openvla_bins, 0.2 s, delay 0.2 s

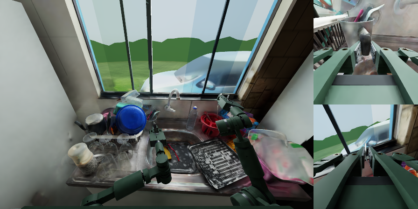R 466 -57 713, 28 -37 89, 93 33 -15, 9. L -15 181 775, -11 -20 97, 99 -7 10, 23. Base. Camera 631, 0 -85 -53

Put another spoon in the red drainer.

128 134 132 132 127 129 15 128 128 128 128 128 128 56 128 128 128
